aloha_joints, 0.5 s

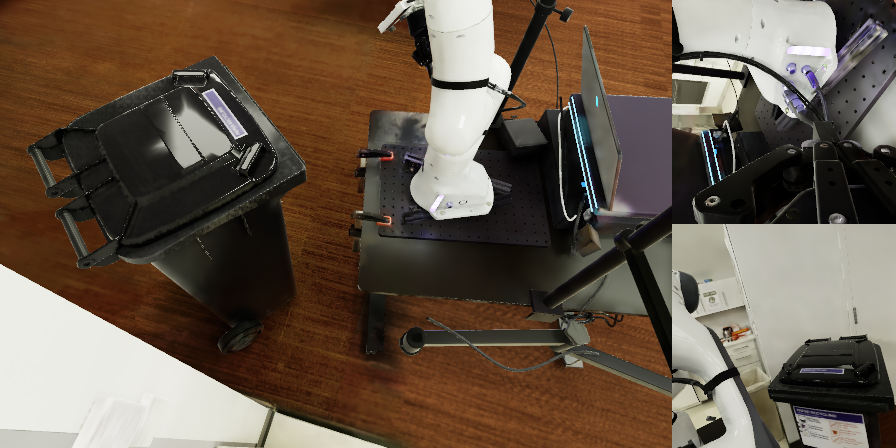R joints -28 22 -50 -128 3 82 60, 29 -269 200, -28 82 -49, 36 -39 -85, 0. Camera 229 645 1049, 3 -46 -89, -100 -6 -1
[-0.496, 0.379, -0.876, -2.237, 0.055, 1.433, 1.048, 0.00]

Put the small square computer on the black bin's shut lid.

[-0.688, 0.612, -0.861, -2.113, 0.081, 1.468, 0.922, 0.00]
